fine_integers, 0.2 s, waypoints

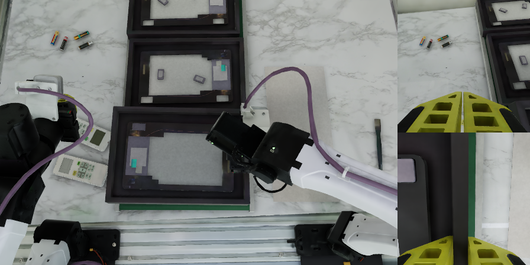R 180 -90 114, 27 5 -96, -3 -100 -6, 11. L 282 279 213, 86 -7 -51, -10 -99 -4, 0. Camera -1 -2 856, 30 2 -95, -2 -100 -3
18046,-9046,11360,-30593,603,-4156,1088,28236,27863,21327,27036,-1679,15522,0

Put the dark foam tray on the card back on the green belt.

17676,-9613,8313,-30813,581,-3905,0,28264,27919,21373,26995,-1762,15505,0
